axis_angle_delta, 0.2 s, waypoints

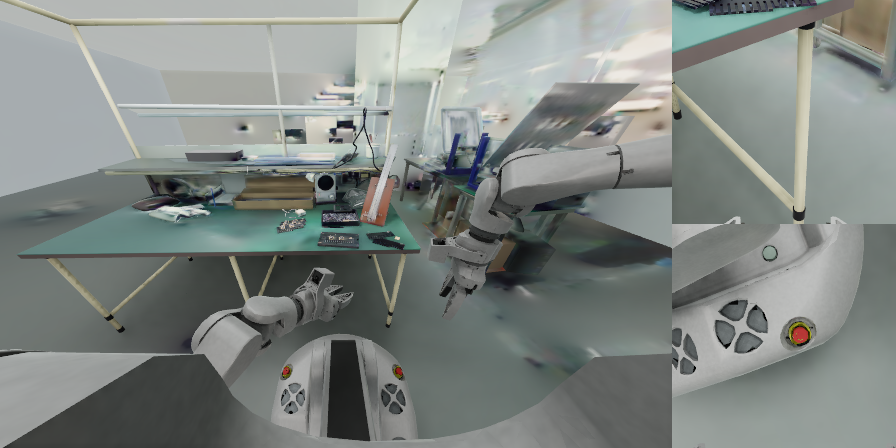R 126 -296 101, 0 6 -100, 94 -35 -3, 73. L 196 -3 67, 66 -52 -54, -61 -79 0, 35. Base. Camera -239 24 582, 87 0 -50, 0 -100 0

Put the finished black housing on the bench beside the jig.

right position: 0.0 0.0 0.0; gripper: 7.3
left position: 0.0 0.0 0.0; rotation: 0.24 0.86 0.44 0.1; gripper: 3.6
base: 0.7 -0.2 0.7
